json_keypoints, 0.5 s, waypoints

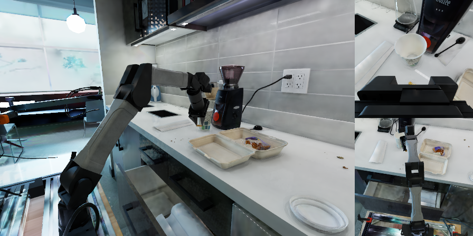R 556 161 64, 59 38 -71, 52 -86 -3, 26. Camera -1 -460 287, 55 80 -23, 82 -57 -1
{"arm": {"points": [485.1, 115.8, 149.6, 544.1, 180.7, 64.6, 567.7, 141.4, 63.3]}}

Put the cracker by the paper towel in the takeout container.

{"arm": {"points": [496.8, 61.7, 195.5, 580.6, 106.2, 119.0, 591.5, 64.7, 118.8]}}
